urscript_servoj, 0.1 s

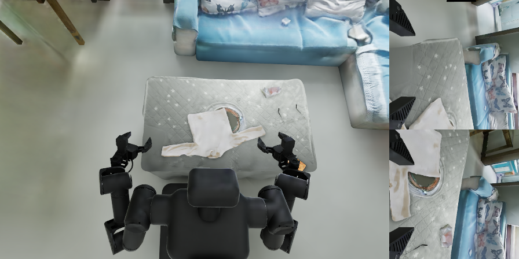R joints 28 -10 -35 -156 -5 69 43, 372 -348 270, 78 21 -59, 25 -97 0, 108. L joints 30 17 36 -149 13 63 -37, 373 340 246, 77 -22 -60, -27 -96 0, 108. Camera 45 49 1335, 31 0 -95, 1 -100 1
servoj([0.4814, -0.1820, -0.6177, -2.7171, -0.0901, 1.2048, 0.7566]) # right
rq_move(0) # right
servoj([0.5192, 0.2925, 0.6361, -2.6013, 0.2348, 1.0990, -0.6472]) # left
rq_move(0) # left

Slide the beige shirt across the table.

servoj([0.4997, -0.2132, -0.6391, -2.6817, -0.0918, 1.1780, 0.7945]) # right
rq_move(14) # right
servoj([0.4879, 0.3323, 0.6124, -2.6116, 0.2349, 1.1834, -0.6348]) # left
